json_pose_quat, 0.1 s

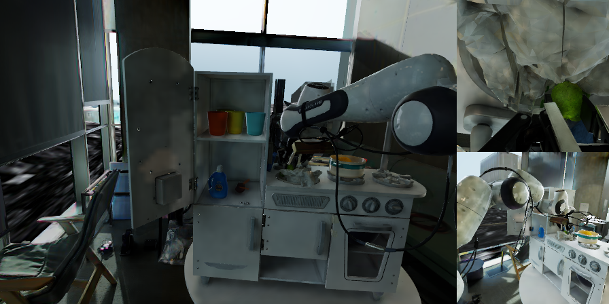R 820 -163 34, 43 -10 -89, 24 97 1, 33. Camera 27 482 313, 88 -42 -22, -43 -90 3
{"arm": {"position": [0.820, -0.163, 0.034], "rotation": [0.228, 0.119, 0.966, -0.025], "gripper": 0.033}}

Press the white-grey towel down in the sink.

{"arm": {"position": [0.817, -0.168, 0.017], "rotation": [0.214, 0.114, 0.970, -0.025], "gripper": 0.046}}
